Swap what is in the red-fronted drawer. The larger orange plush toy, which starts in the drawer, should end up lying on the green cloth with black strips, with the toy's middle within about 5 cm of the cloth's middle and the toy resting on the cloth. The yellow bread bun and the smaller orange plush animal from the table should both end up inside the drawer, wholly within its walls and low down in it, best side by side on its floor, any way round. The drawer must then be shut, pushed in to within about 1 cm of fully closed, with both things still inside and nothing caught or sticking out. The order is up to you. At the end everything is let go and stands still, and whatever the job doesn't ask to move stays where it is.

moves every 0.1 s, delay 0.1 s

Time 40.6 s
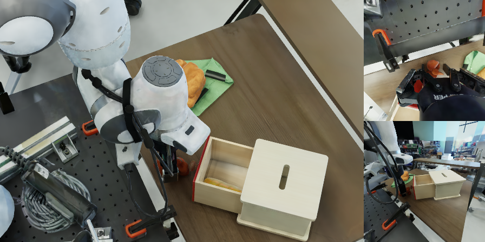C558 R493814417501600500484500599063e445649396

R501504500500500500460
R500501500500500500460
R500499500500500500460
R500498500500500500469
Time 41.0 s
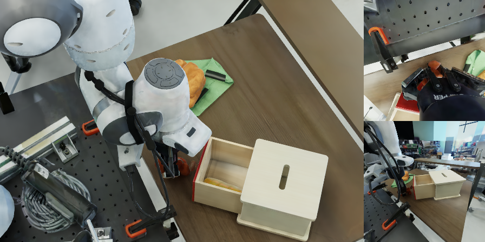C558 R493815417501600500484500599031e447651397

R499498500500500500470
R499498500500500500470
R498499500
R498499500
R498499500
R498499500
R498499500
R498499500
R498499499
R498499499
R498499499
R498499499
R498499499
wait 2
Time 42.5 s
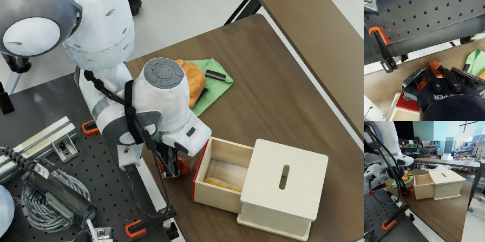C558 R493815417501600500484500599030e447651397

hold
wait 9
R498493501
R494486501
R491473501
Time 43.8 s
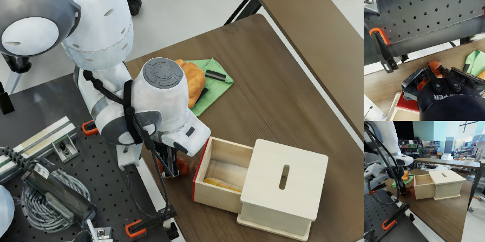C558 R493814417501600500484500599030e446650397

R489463501
R488449502
R488439502
R496431501502506503490
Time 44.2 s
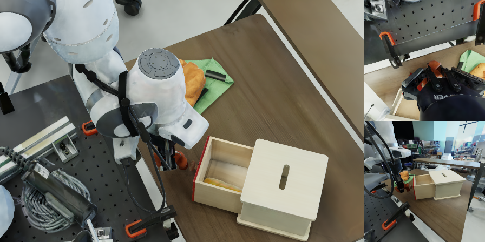C558 R492806417502600500484500599030e437644394

R503427499504512505490
R527442494508518507490
R548459489510521509490
R564478487511521509490
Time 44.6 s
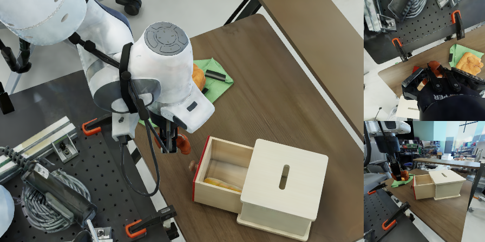C558 R495787416499600504498496600030e422637387

R573493487511520509490
R567503491510517508490
R559509496509514508490
R543511501508509507490
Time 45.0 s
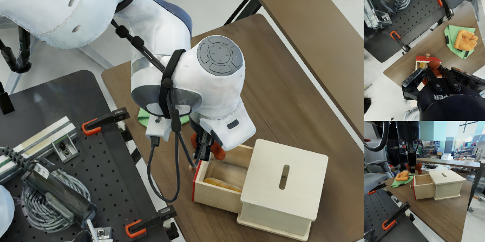C558 R513779410496599514520487597030e427639386

R532510505507505505490
R520508507505502504490
R512506508504500503490
R507505508503499503490
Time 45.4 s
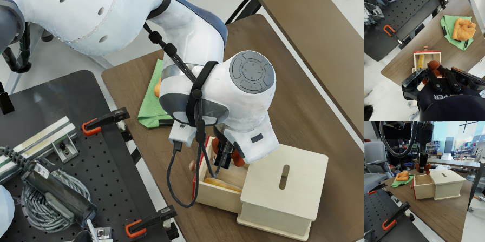C558 R522781409495598518528484595030e434642386

R504504508503499503490
R504504507503499503490
R504504507503499502490
R504504506503499502490
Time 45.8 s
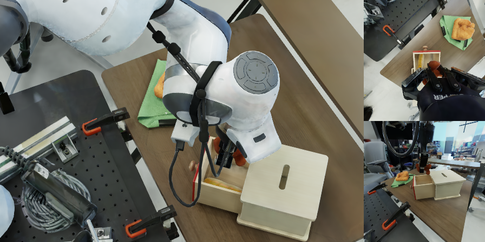C558 R522781410494598519529484594030e435642387

R503504504
R502503503
hold
hold
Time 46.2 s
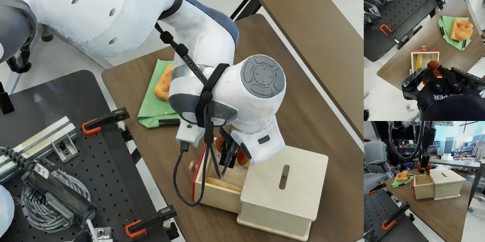C558 R523782411492597521528482594030e437643387

R499498500
R498498500
R498498499
R498498499
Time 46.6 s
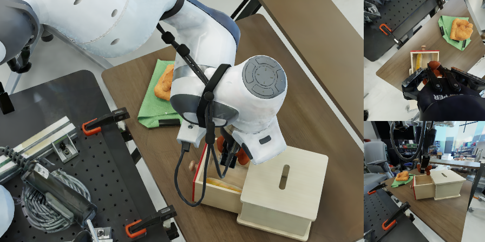C558 R524782411492597521528482594029e438644387

R498498500
R498498500
R498498500
R498498500
R498498499
R498498499
R498499499
R498500499
R498500499
hold
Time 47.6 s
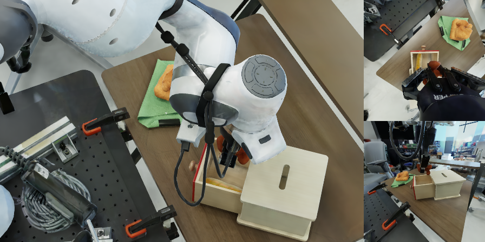C558 R524782411492597521528482594029e437643387

hold
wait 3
R499508500
R497515501
R497525501
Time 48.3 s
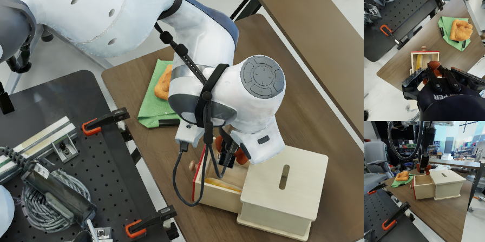C558 R523782411491597521528482594029e437643387

R499533502
R503539502
R505542501
R507542501
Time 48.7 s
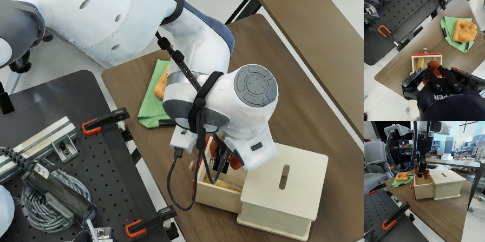C558 R520789411491597521528482594029e440645388

R508540501
R509533501
R510526502
R511518502
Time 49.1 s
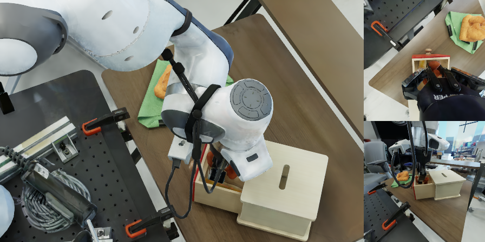C558 R519798411491597521528482594029e446648389

R512512502
R512509502
R511508503
R510508503500500498519
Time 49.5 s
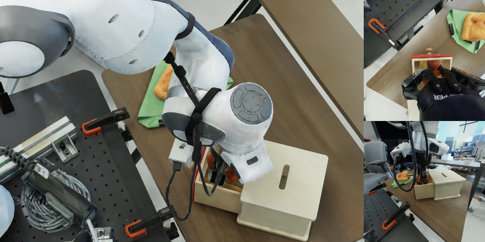C558 R520800411491597521528482594029e447650389

R510508503500500498519
R508508502500500499519
R506506501500500500511
R504504500
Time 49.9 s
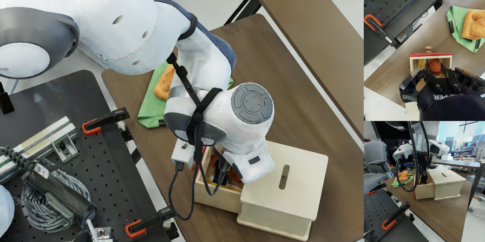C558 R521801412492597521528482594047e449650389

R502501500
hold
R499498500
R498498500
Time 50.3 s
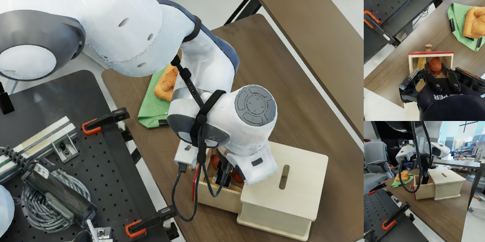C558 R523802412492597521528482594047e450652389

R498498500
R498498500
R498498500
R498498500
R498498500
R498498500
R498498500
R498498500
R498498500
R498498500
R498498500
R498499500
R498499500
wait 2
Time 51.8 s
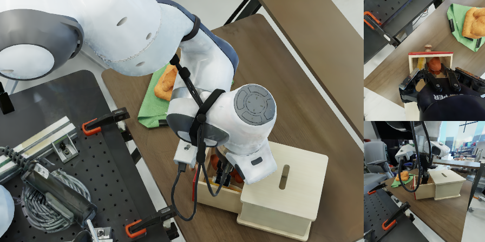C558 R522802412492597521528482594047e449651389

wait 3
R500492498
R501484496
R499471494498500499495
R497462491497500498495
R485454491492501496482
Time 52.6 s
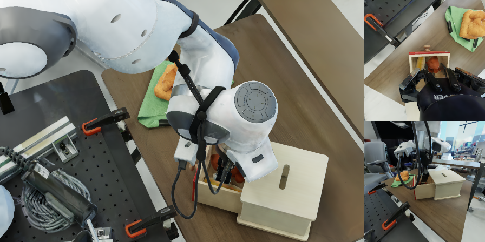C558 R523798412493597522528481594044e446649389

R472450492488501494485
R452464502485502492473
R437478511485502491484
R435501515486502490473
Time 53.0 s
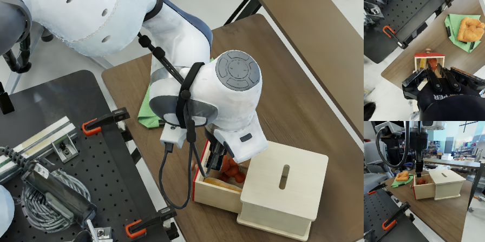C558 R516786410497599512527489596022e434642388

R438518514487502490482
R459535508491502492491
R479547504496502495500
R498549500499501497500
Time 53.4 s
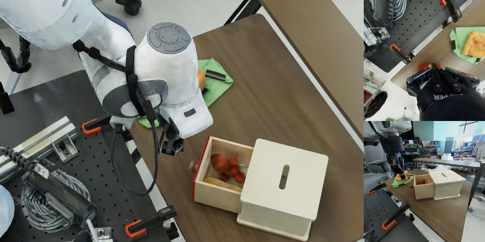C558 R498790414505600499527499596000e425638388

R509551498
R513543498
R514534501
R514522503
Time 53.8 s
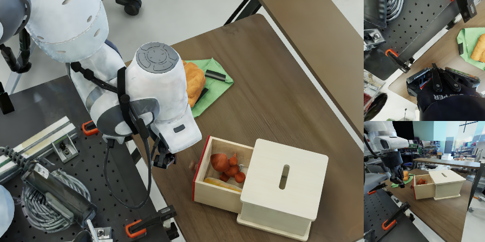C558 R495802413506600499528499596000e434642392

R514513504
R513508504
R511505503
R510505503
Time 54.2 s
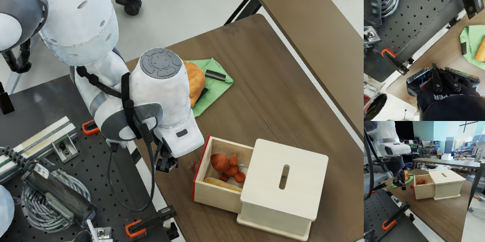C558 R496805413506600499528499596000e438644393

R509505502
R508506502
R506505502
R504504501
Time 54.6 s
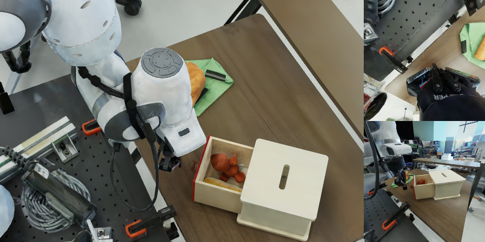C558 R498805414507600499528499596000e439645394

R502502500
hold
hold
R499498500
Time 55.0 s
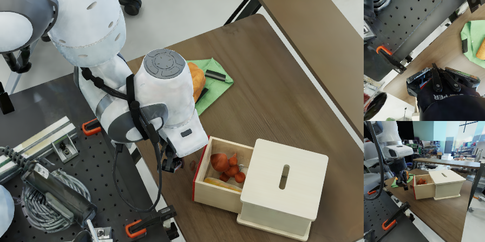C558 R499807414507600499528499596000e441646395

R499498500
R499498500
R499498500
R499498500
R499498500
R499498500
R499498500
R499498500
R499498500
R498498500
R498498500
R498499500
R497499499
R498500499
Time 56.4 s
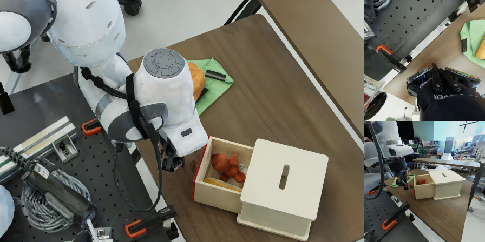C558 R499806414508600499528499596000e440646395

hold
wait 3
R499491500
R499482500
R497465500500500501500
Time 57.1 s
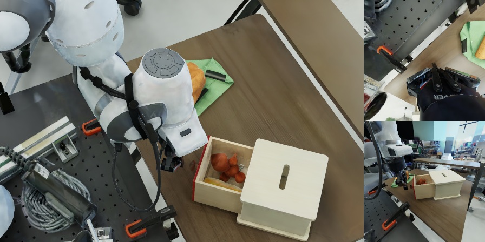C558 R499805414508600499528499596000e439645394

R495451500500500502500
R504441496501500503500
R512436491501500504500
R530451483502500504500
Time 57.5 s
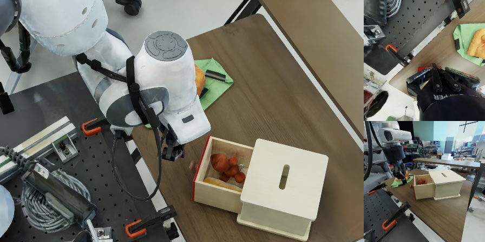C558 R500793414506600498528500596000e430640390

R546469478502500504500
R557488476502500504500
R563502476502500505500
R555521482502499505500
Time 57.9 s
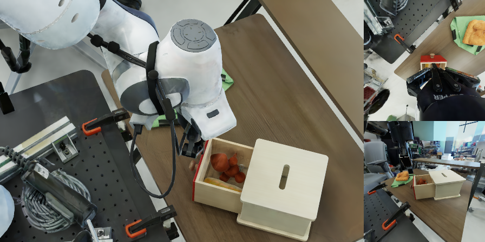C558 R511780407505600499529500596000e424638386

R546536488502499504500
R530547496501499504500
R519552501501499503500
R514547504
